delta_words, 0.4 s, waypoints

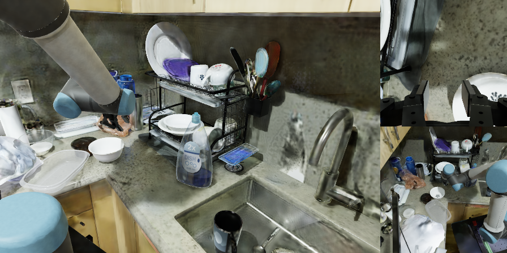R -257 386 871, 28 86 43, -40 51 -76, 35. Camera 552, 1 41 91, 100 -3 0

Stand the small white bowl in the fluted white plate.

R left 88 down 54 near 77 tipnear 6 ccw 22 tipleft 5 open 1
